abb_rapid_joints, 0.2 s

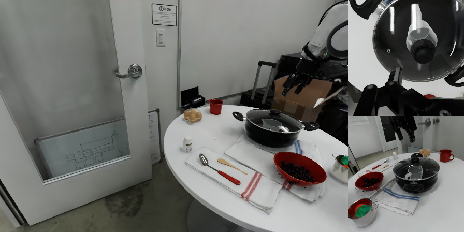R joints -13 18 2 -129 -3 162 4, 598 -111 249, 24 -4 -97, 19 98 0, 84. Camera 329 714 500, 72 -53 -46, -59 -81 1
MoveAbsJ [-13.3,18.1,2.3,-128.5,-3.3,161.8,3.7], vmax, fine, tool0;
g_MoveTo 84.0;

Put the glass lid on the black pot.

MoveAbsJ [-13.8,17.5,2.8,-128.8,-2.7,161.6,3.1], vmax, fine, tool0;
